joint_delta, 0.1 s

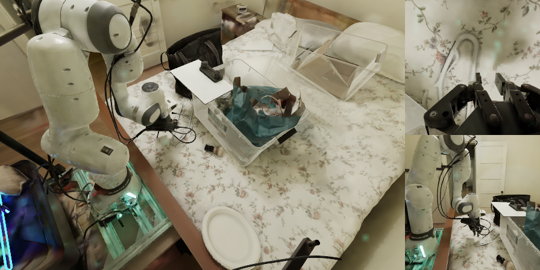R joints 32 21 -1 -160 8 188 -26, 334 174 45, 10 3 -99, -75 66 -6, 30. Camera 88 -426 901, 36 43 -83, 77 -64 0

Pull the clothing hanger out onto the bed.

R473475506514501446503499
